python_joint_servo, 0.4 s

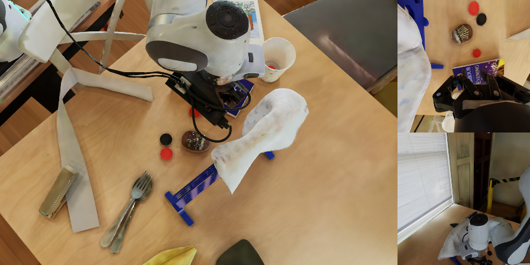R joints 11 30 12 -123 -13 151 -55, 510 229 74, -1 -1 -100, -100 2 1, 51. Camera 687 -45 941, -16 20 -97, 77 64 0
arm.servo_j([0.191, 0.522, 0.214, -2.153, -0.233, 2.643, -0.954])
arm.gripper.move(0.051)

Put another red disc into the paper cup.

arm.servo_j([0.117, 0.507, 0.215, -2.272, -0.281, 2.751, -1.089])
arm.gripper.move(0.050)
